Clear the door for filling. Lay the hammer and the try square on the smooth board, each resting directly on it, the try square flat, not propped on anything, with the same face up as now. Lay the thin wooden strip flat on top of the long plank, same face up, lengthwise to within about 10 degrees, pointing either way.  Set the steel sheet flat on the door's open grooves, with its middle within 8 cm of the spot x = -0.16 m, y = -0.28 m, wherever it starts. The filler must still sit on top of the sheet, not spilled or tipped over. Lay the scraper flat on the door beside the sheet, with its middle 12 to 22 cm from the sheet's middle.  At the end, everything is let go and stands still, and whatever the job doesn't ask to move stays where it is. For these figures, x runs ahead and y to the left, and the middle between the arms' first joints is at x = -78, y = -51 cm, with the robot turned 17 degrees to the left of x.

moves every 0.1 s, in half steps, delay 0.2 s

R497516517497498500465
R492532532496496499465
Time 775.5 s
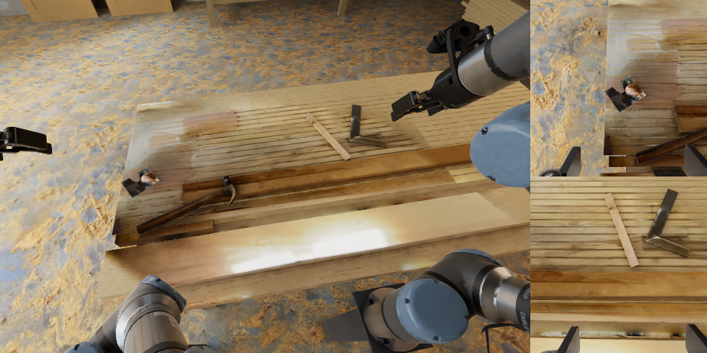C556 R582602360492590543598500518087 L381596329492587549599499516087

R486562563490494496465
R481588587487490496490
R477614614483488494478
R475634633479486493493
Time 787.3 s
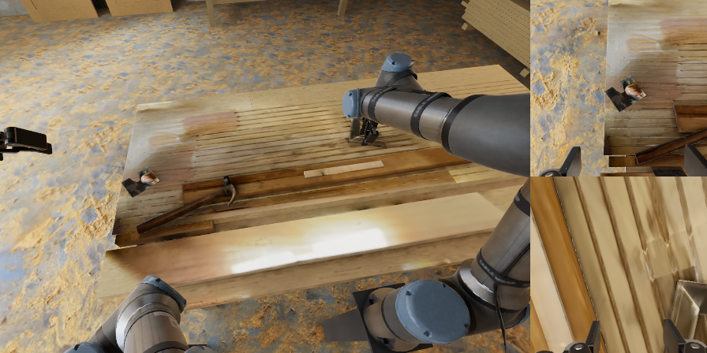C556 R597682420500600500515500599056 L381596329492587549599499516087

R550576560500514500500
R528558534500508500500
R514540517
R507522510
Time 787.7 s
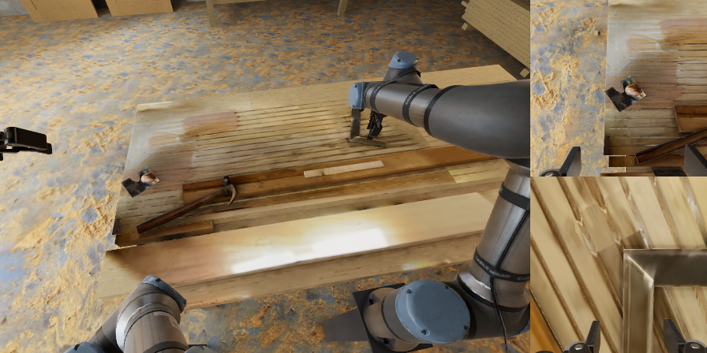C556 R606691430500600500524500597056 L381596329492587549599499516087

R503512506
R501506504
R500504503
hold
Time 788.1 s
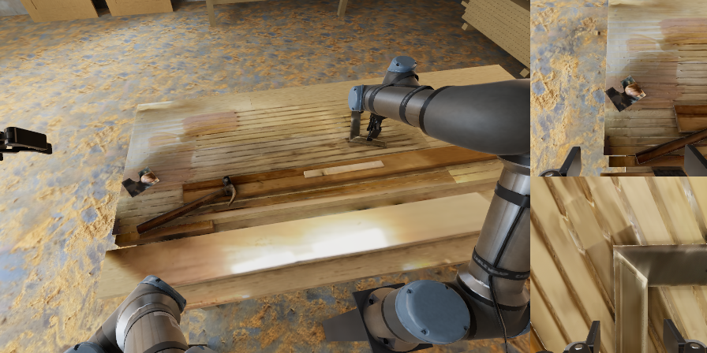C556 R606693431500600500525500597056 L381596329492587549599499516087

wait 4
R500518500500498500500
R500538500
R500548500
R500552497
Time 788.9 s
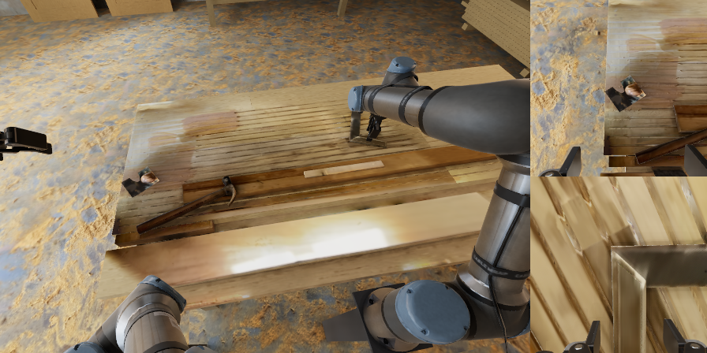C556 R606694432500600500525500597056 L381596329492587549599499516087

R500544497
R500536497
R500524497
R500516497
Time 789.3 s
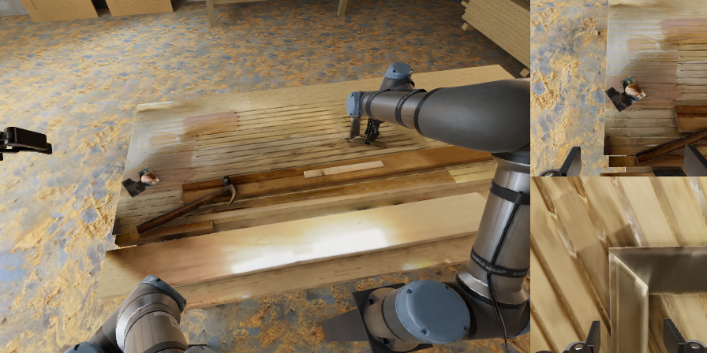C556 R606700432500600500525500597056 L381596329492587549599499516087

R500510497500498500460
R500506497500498500460
R500504497500498500460
hold
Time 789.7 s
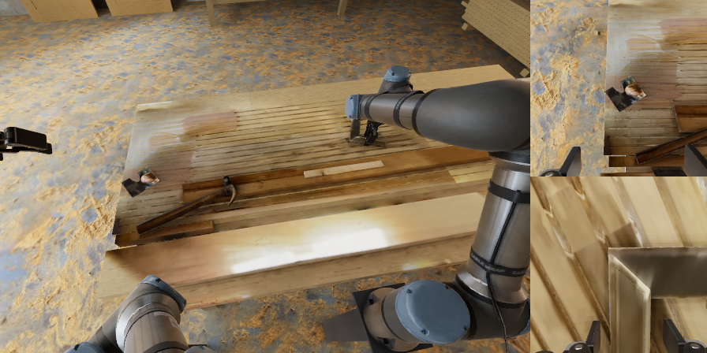C556 R606702432500600500525500597056 L381596329492587549599499516087

R500500497500500500460
R500500497500500500466
R500478497500500500466
R500458497500500500466
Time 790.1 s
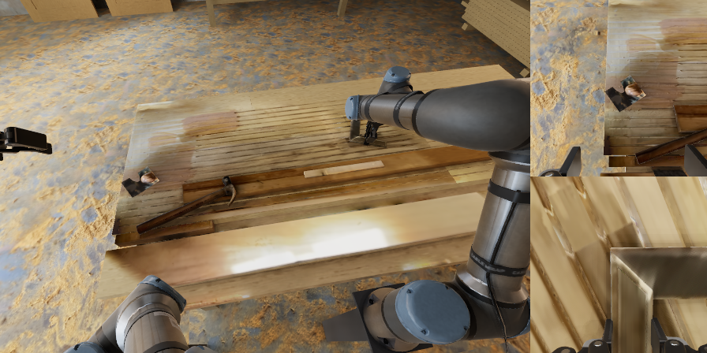C556 R606702432500600500524500597034 L381596329492587549599499516087

R500426497
R500396503
R500390506
R500396506
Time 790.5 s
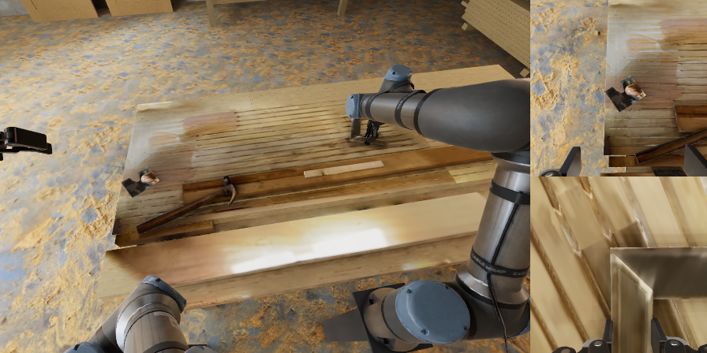C556 R606698431500600500524500597034 L381596329492587549599499516087

R500422506
R500446503
R500466503
R500478503
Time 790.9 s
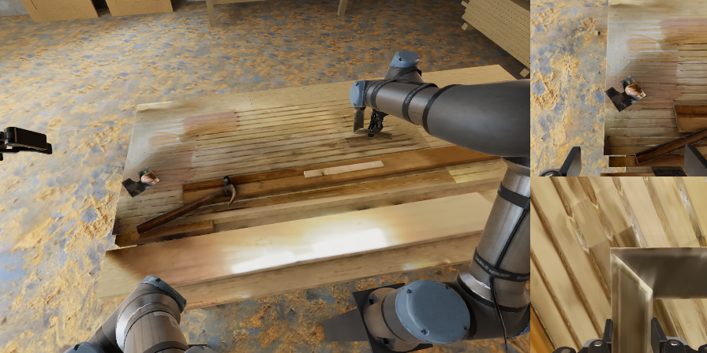C556 R606687431500600500524500597034 L381596329492587549599499516087

R500484503
R500486506
R500488506
R500492503
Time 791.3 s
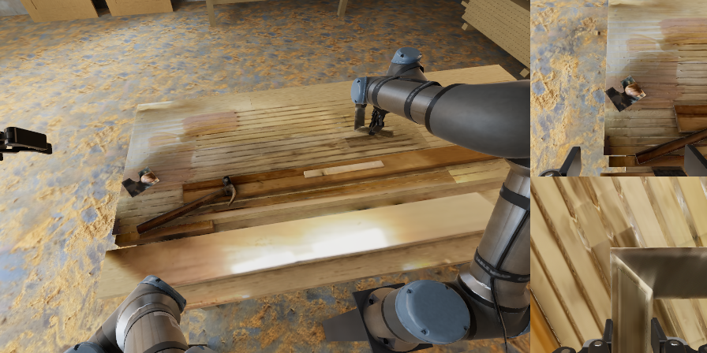C556 R606686431500600500524500597034 L381596329492587549599499516087

R500496503
hold
hold
R500502475497508500490
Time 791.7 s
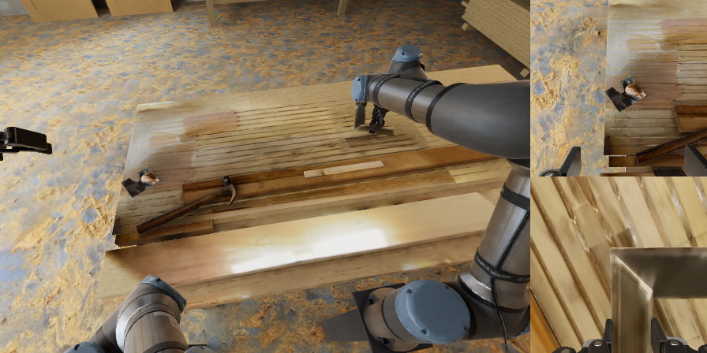C556 R606684432500600500524500597034 L381596329492587549599499516087

R501502449497518500490
R502504404497534500490
R501504366499548499490
R499504329499562499490
R499504301499572499490
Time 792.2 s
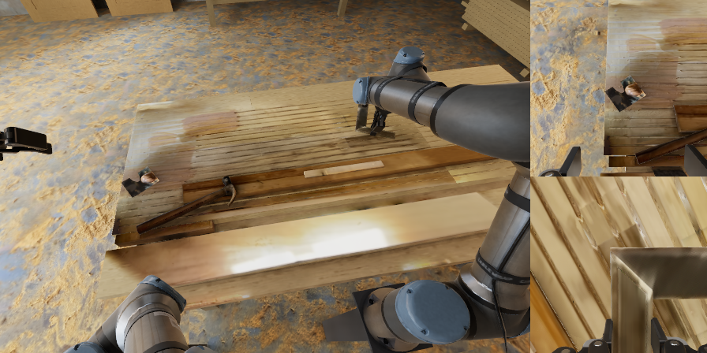C556 R607684425500600500533500594034 L381596329492587549599499516087

R500504284499578499490
R501504274499582499490
R501504268499582499490
R501504265499584499490
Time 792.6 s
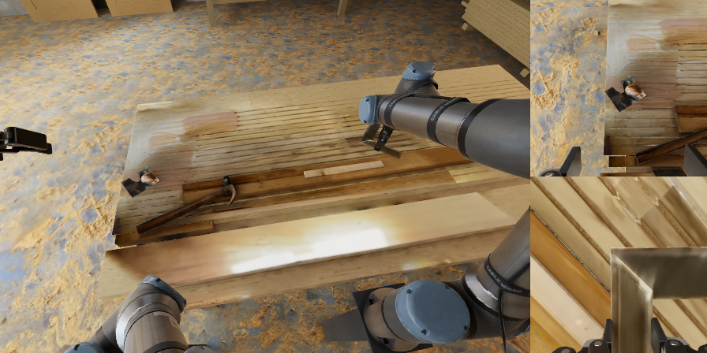C556 R607684401501600499560500580034 L381596329492587549599499516087

R501504265497584497490
R501506265497584497490
R501510265497588497490
R501514265496592499490
